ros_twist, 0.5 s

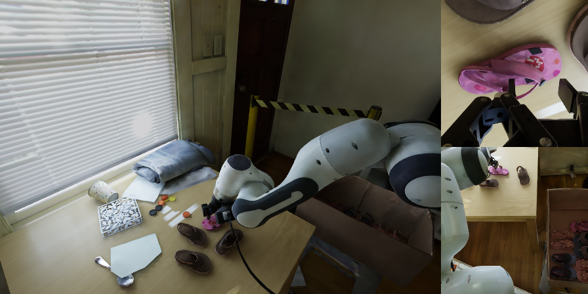R 699 397 61, 31 6 -95, 12 99 10, 53. Camera 176 702 754, 73 -45 -52, -51 -86 3

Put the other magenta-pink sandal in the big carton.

twist: {linear: {x: 0.006, y: 0.001, z: -0.026}, angular: {x: 0.01, y: 0.00, z: -0.01}}
gripper: {position: 0.053}
